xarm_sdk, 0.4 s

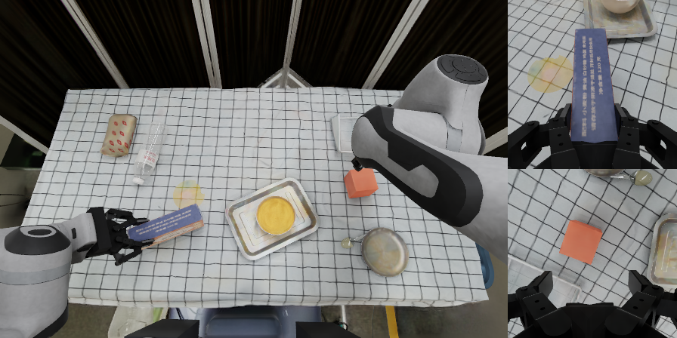R 507 -311 195, 0 -1 -100, -49 87 -1, 85. L 325 270 106, 26 -59 -77, -92 -39 -1, 45. Camera 219 -12 833, 37 0 -93, 2 -100 1
right.set_servo_cartesian([507.4, -311.2, 194.6, -179.6, -0.3, -150.7])
right.set_gripper_position(846)
left.set_servo_cartesian([324.8, 270.3, 105.8, -179.0, -40.0, -67.4])
left.set_gripper_position(452)

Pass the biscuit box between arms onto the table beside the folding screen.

right.set_servo_cartesian([504.6, -334.0, 148.5, -180.0, -0.1, -162.5])
right.set_gripper_position(849)
left.set_servo_cartesian([333.0, 276.1, 100.4, -178.6, -39.3, -68.3])
left.set_gripper_position(450)
